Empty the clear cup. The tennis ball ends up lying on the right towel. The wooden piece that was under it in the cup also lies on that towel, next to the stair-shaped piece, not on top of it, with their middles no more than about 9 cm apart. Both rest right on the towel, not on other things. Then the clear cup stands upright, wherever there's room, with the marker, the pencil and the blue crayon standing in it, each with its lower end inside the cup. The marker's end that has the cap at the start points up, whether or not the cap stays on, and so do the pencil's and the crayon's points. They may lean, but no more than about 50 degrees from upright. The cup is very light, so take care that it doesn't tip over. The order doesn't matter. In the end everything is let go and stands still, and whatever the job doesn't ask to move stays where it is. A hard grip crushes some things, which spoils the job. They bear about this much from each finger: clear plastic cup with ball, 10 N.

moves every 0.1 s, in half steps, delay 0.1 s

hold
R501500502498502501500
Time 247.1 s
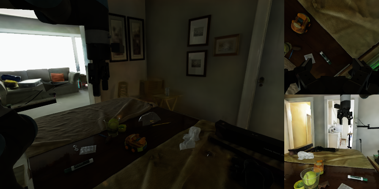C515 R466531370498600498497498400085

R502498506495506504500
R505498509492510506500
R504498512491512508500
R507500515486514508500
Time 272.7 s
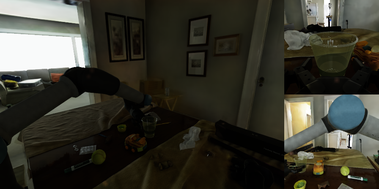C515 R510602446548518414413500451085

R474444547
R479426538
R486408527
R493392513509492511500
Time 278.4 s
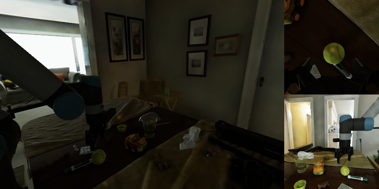C515 R451596388500600500485500401085

R497512500
R496524498
R495532494
R495534494
R495530494
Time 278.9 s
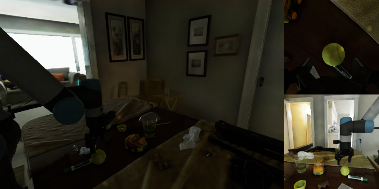C515 R450600387500600500485500401085

R496530498
R499530498
R500534500
R498532501
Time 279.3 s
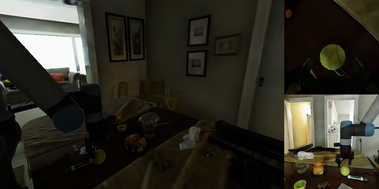C515 R450605387500600500485500401085

R497530500
R497528500
R497524500
R498518501
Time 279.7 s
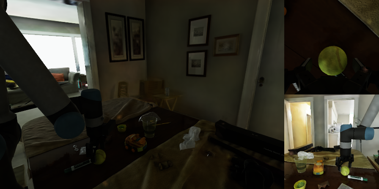C515 R450610387500600500485500401085

R498510501500500500460
R497504500500500500460
R497502500500500500460
R497502500498500501460
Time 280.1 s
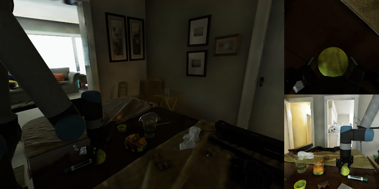C515 R450611387500600500485500401065

R499496498498500501460
R500500500500500500460
R500500500500500500460
R500500500
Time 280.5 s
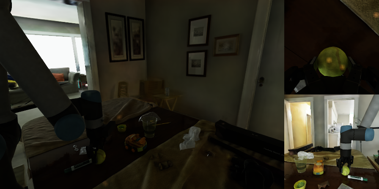C515 R449611387500600500485500401061

hold
hold
hold
hold
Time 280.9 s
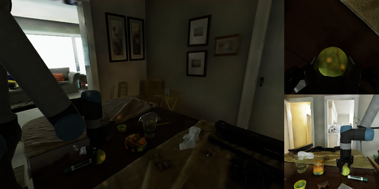C515 R449611387500600500485500401061

R500480500
R500460500
R519440485
R535434470
R539452466
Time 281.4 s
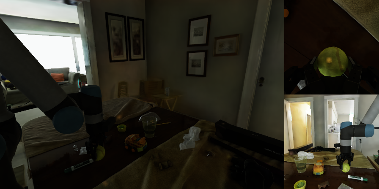C515 R451604385499600500485500401061

R530474473
R525490477
R525490477
R525490477
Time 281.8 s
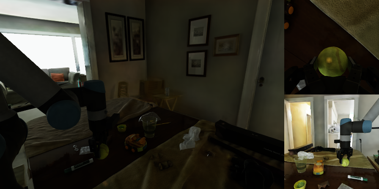C515 R456599380499600500485500401061

R524490478
R525490477
R521492481
R522494480
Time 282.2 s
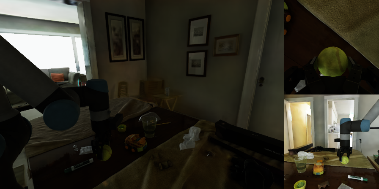C515 R460597376499600500485500401061

R522494480
R527496476
R525496477
R525496477
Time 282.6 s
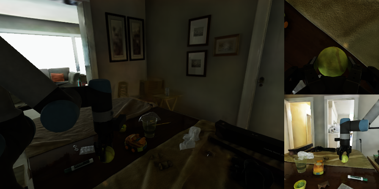C515 R464597373499600500485500401061

R525496477
R527498476
R524498478
R524500478
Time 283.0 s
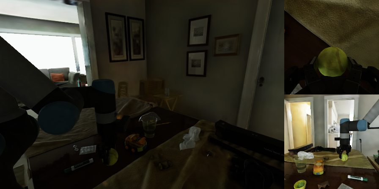C515 R468597368500600500485500401061

R524500478
R525502477
R525502477
R527502476
